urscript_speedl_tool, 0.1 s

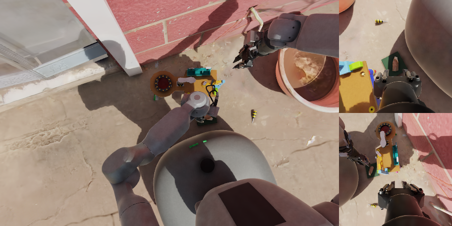R 290 906 266, -23 97 -8, 8 10 99, 25. L 175 1054 52, 24 97 -8, -29 0 -96, 51. Camera 1142, 0 100 5, 100 0 0

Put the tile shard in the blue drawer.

speedl(in_tool([0.000, 0.000, 0.000, 0.00, 0.00, 0.00]), a=5) # right
rq_move(187) # right
speedl(in_tool([-0.003, -0.011, 0.109, -0.01, 0.00, 0.14]), a=5) # left
rq_move(118) # left
